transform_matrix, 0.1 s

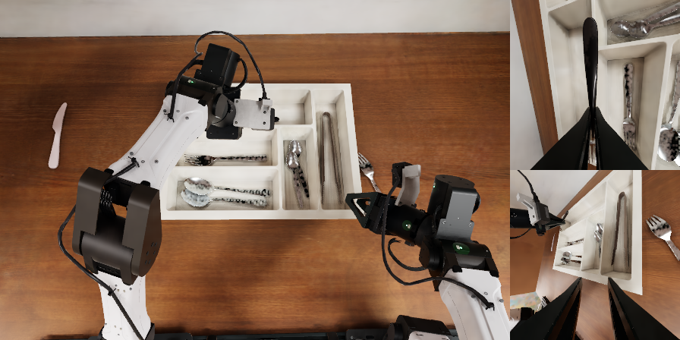R 263 -172 132, 56 58 -59, 8 -74 -66, 36. L 457 60 101, 32 -26 -91, -94 5 -34, 6. Camera 30 35 886, 37 -2 -93, -2 -100 1
right matrix: 0.825 0.083 0.559 0.263 -0.322 -0.745 0.585 -0.172 0.465 -0.662 -0.587 0.132; gripper: 0.036
left matrix: -0.133 -0.938 0.319 0.457 -0.965 0.050 -0.256 0.060 0.225 -0.342 -0.913 0.101; gripper: 0.006

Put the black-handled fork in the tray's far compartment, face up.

right matrix: 0.852 0.194 0.486 0.272 0.018 -0.939 0.344 -0.229 0.523 -0.284 -0.803 0.116; gripper: 0.039
left matrix: -0.018 -0.949 0.315 0.500 -1.000 0.017 -0.006 0.066 0.001 -0.315 -0.949 0.095; gripper: 0.000
